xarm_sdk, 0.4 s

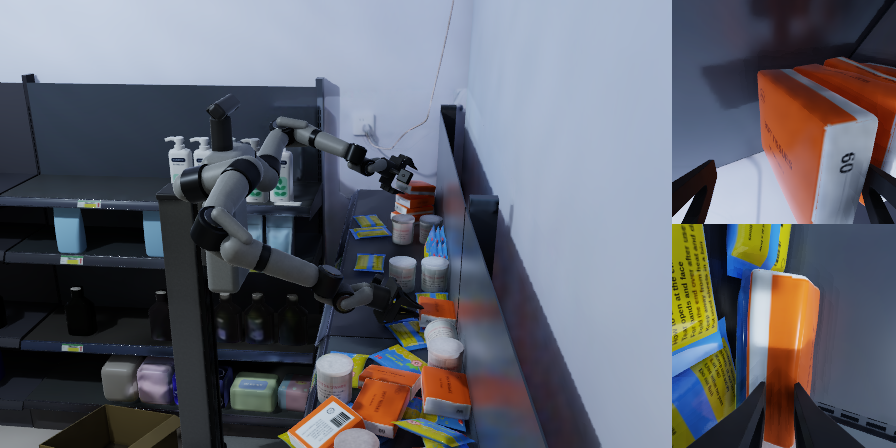R 535 -340 53, 88 25 -41, 39 11 91, 17. L 516 430 155, 70 48 -52, -43 -29 -85, 89. Camera 473 -1756 788, -9 94 -34, 100 9 0
right.set_servo_cartesian([535.4, -339.8, 53.0, 114.1, -0.3, 105.9])
right.set_gripper_position(163)
left.set_servo_cartesian([516.4, 430.2, 154.6, -121.5, 0.1, -55.5])
left.set_gripper_position(845)

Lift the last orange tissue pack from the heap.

right.set_servo_cartesian([535.9, -341.7, 75.8, 112.6, 0.2, 105.4])
right.set_gripper_position(0)
left.set_servo_cartesian([500.9, 420.1, 165.4, -121.1, 0.2, -55.3])
left.set_gripper_position(850)
